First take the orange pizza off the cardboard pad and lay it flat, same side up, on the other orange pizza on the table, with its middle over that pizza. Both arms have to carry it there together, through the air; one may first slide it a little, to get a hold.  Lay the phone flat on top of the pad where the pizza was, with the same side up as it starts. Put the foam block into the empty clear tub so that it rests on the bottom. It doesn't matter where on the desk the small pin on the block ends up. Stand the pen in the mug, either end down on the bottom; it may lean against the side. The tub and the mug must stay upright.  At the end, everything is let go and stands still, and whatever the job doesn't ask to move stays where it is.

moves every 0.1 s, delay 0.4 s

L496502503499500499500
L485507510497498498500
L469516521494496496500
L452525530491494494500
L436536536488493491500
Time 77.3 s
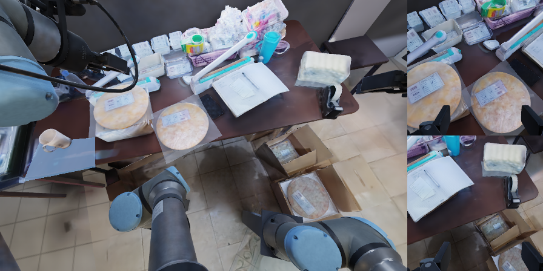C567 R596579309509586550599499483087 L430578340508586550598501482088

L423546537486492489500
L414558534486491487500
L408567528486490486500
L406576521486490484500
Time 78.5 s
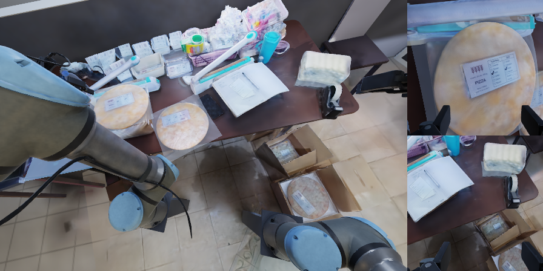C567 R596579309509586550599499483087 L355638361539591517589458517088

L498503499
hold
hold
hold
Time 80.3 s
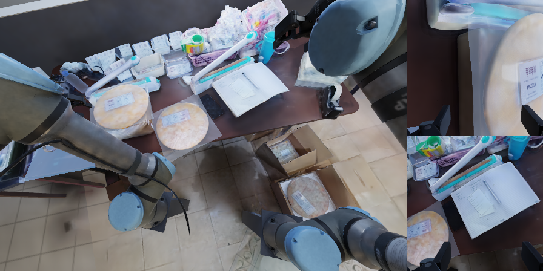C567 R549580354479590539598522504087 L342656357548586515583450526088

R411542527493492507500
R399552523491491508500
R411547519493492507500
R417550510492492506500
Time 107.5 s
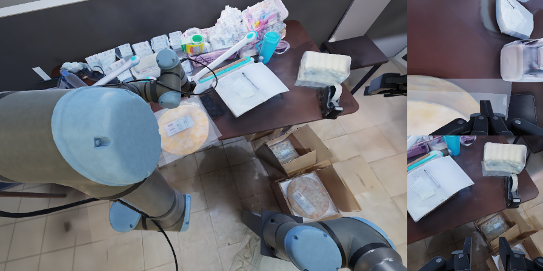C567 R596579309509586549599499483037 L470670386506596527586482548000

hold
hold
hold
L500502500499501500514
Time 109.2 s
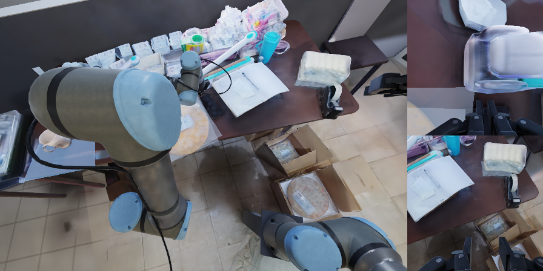C567 R596579309509586549599499483037 L482679394503596528587483547010

L500502501
L500502502
L500503502
L500503502
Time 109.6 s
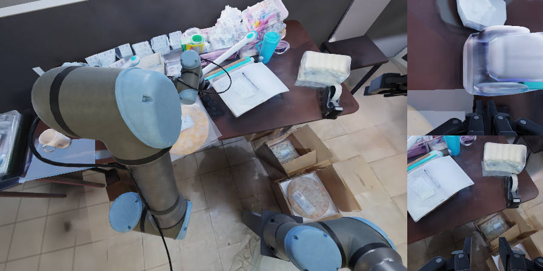C567 R596579309509586549599499483037 L482680394504596526587484546010

L500503501
L500502501
L500502501
L500503501
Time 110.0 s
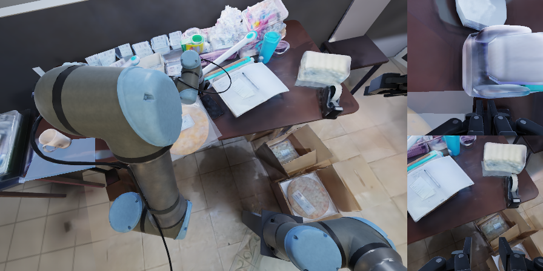C567 R596579309509586549599499483037 L482681395504597526587484546010

L500503501
L500503501
L500502501
L500503501
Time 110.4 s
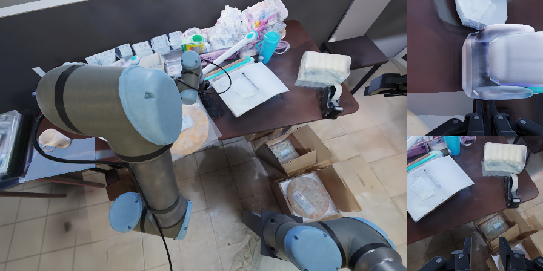C567 R596579309509586549599499483037 L482682395504597526587484546010

L500503501
L500503502
L500502502
L500502502
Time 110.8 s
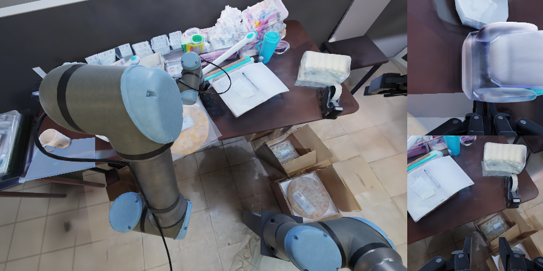C567 R596579309509586549599499483037 L482683395504597526587484546010

hold
L501501500
L501500499
L502500498
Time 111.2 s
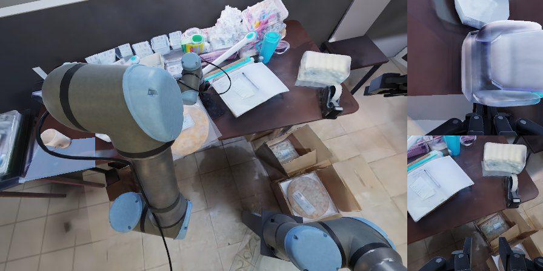C567 R596579309509586549599499483037 L482684396504597526587484546010

L502500497
L502499497
L502499498
L502499498
L502499498
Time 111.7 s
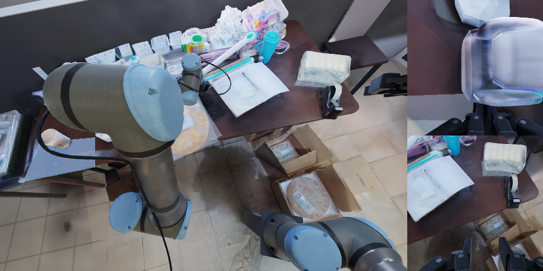C567 R596579309509586549599499483037 L483684395504597526587484546010

L502499497
L502498498
L502498498
L502498498
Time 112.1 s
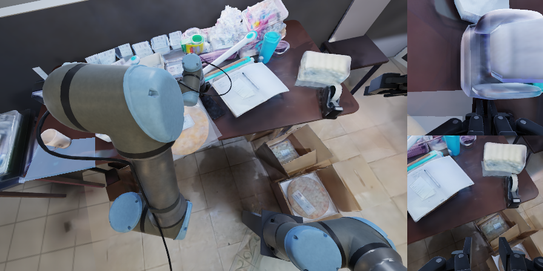C567 R596579309509586549599499483037 L483684394504597526587484546010

L502499497
L502499498
L501499498
L502498498
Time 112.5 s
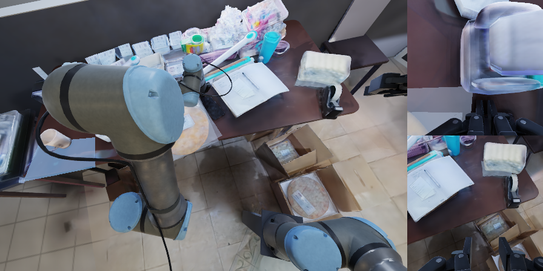C567 R596579309509586549599499483037 L484684394504597526587484546010

L502498498
L502498498
L501499498
L502499497
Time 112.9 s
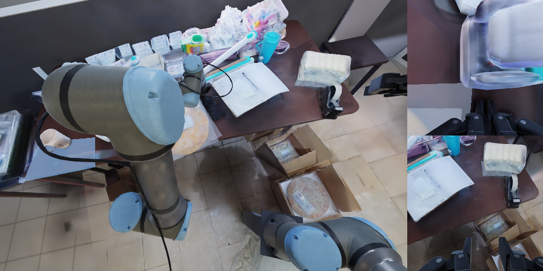C567 R596579309509586549599499483037 L484684393504597526587484546010

L502499497
L502498497
L501498498
L502499498
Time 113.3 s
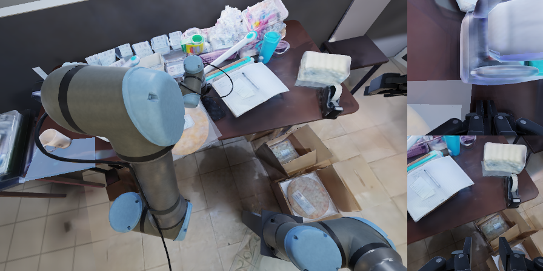C567 R596579309509586549599499483037 L485684392504597526587484546010

L502499498
L502499498
L502499498
L502499498
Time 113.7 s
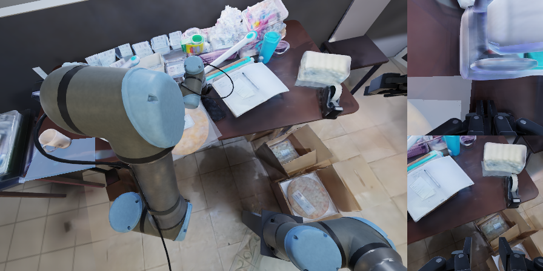C567 R596579309509586549599499483037 L485684391504597526587484546010

L502498498
L501498498
L502498497
L502499497
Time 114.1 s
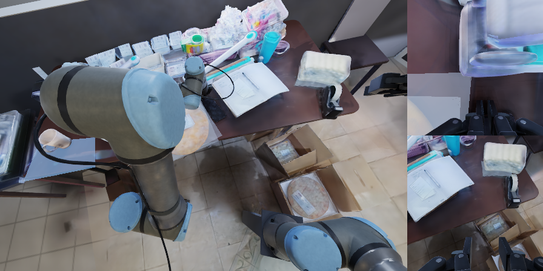C567 R596579309509586549599499483037 L486684390504597526587484546010

L502499497
L501499498
L502499498
L502498498
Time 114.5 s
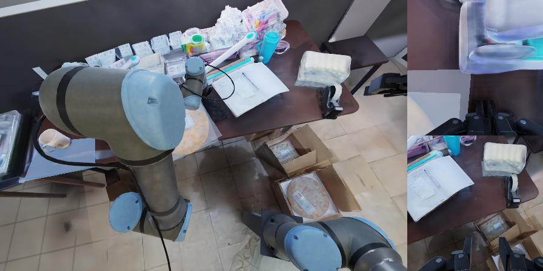C567 R596579309509586549599499483037 L487684389504597526587484546010

L502498498
L501498498
L502499498
L502499497
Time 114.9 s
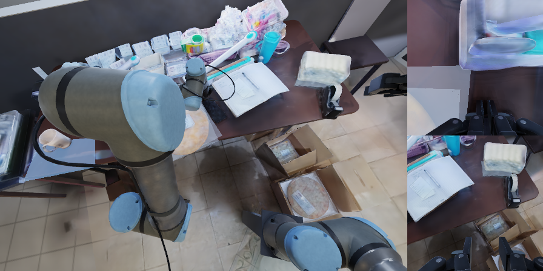C567 R596579309509586549599499483037 L487684389504597526587484546010

L502499497
L501499498
L502499499
L502499498
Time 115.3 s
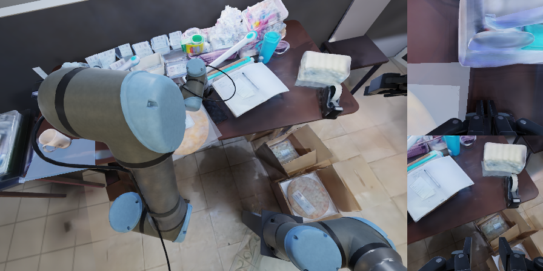C567 R596579309509586549599499483037 L488684388504597526587484546010

L502499498
L501499497
L502498498
L502498498
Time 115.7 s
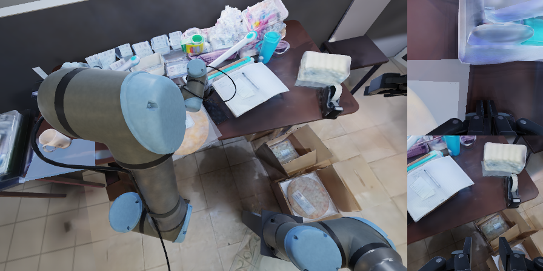C567 R596579309509586549599499483037 L488684387504597526587484546010

L502498498
L501499498
L502499497
L502499498
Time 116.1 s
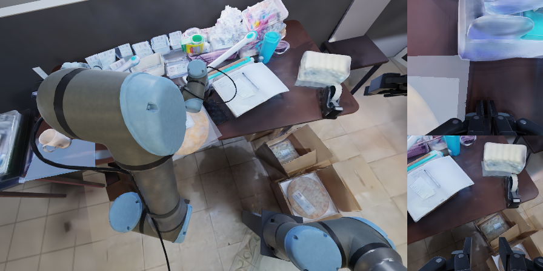C567 R596579309509586549599499483037 L489684386504597526587484546010

L502499497
L501499498
L502498498
L502498498
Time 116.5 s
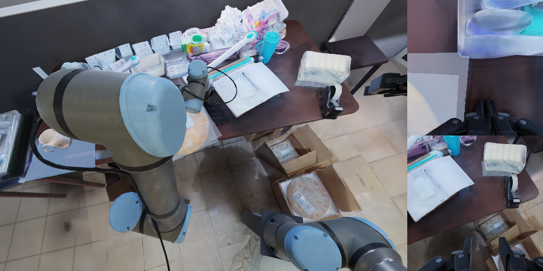C567 R596579309509586549599499483037 L489684385504597526587484546010

L502498497
L501499497
L502499498
L502499498
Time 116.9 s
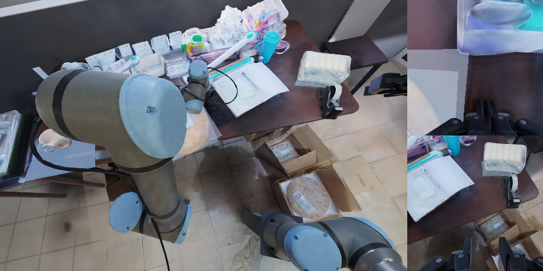C567 R596579309509586549599499483037 L490684385504597526587484546010

L502499498
L502499498
L502499498
L502498498
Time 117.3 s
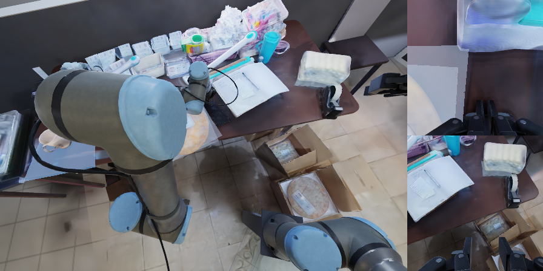C567 R596579309509586549599499483037 L490684384504597526587484546010

L501498498
L502498498
L502499497
L502499497
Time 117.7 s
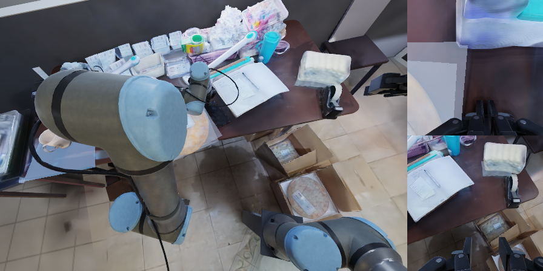C567 R596579309509586549599499483037 L491684383504597526587484546010

L501499497
L502499498
L502499498
L502499498
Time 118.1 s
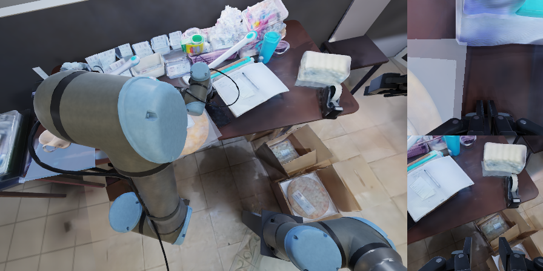C567 R596579309509586549599499483037 L492684382504597526587484546010

L501499498
L502498498
L502498498
L502499497
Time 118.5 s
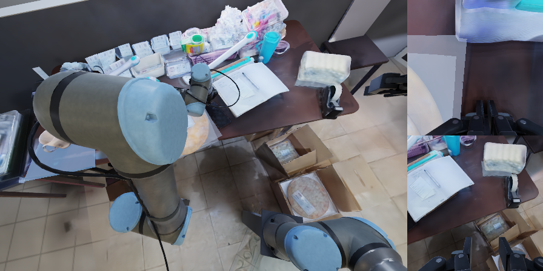C567 R596579309509586549599499483037 L492684381504597526587484546010

L501499497
L502499498
L502498498
L502499497
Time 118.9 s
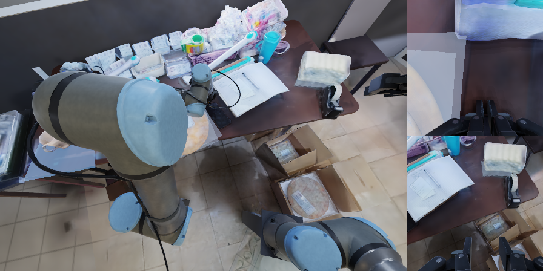C567 R596579309509586549599499483037 L493684380504597526587484546010

L501499497
L502499498
L502499498
L502499498
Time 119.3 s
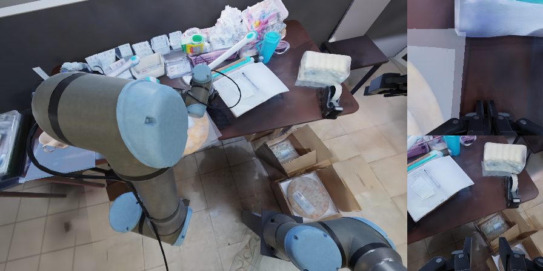C567 R596579309509586549599499483037 L493684380504597526587484546010

L501499498
L502498498
L502498498
L502499498
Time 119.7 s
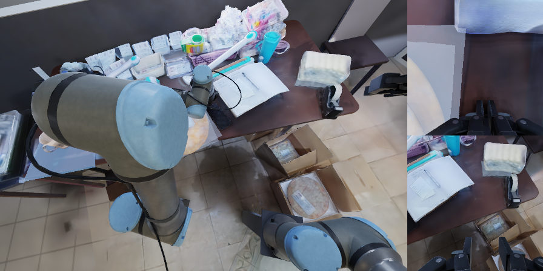C567 R596579309509586549599499483037 L494684379504597526587484546010

L501499498
L502499497
L502499497
L502499497
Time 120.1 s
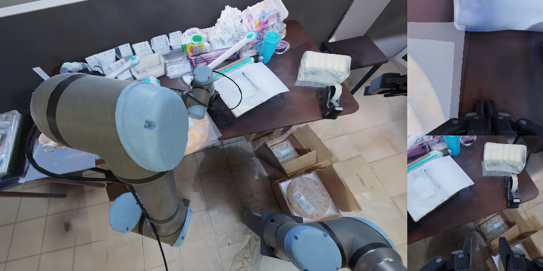C567 R596579309509586549599499483037 L494684378504597526587484546010

L501499498
L502498498
L502499498
L502499498
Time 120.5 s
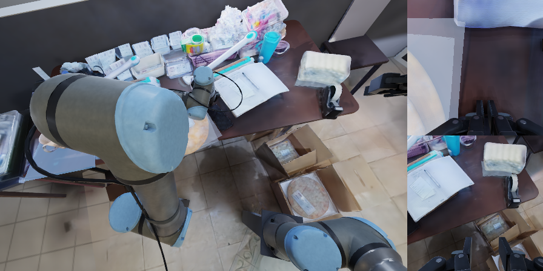C567 R596579309509586549599499483037 L495684377504597526587484546010

L501499498
L502499498
L502498497
L502499497
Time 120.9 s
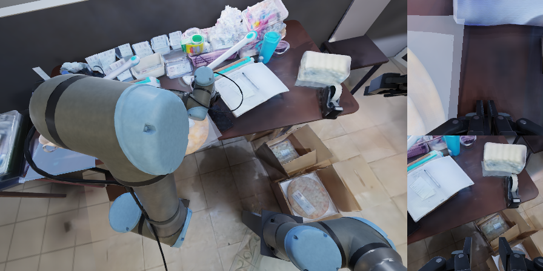C567 R596579309509586549599499483037 L495684376504597526587484546010

L501499498
L502499498
L502499498
L502499497
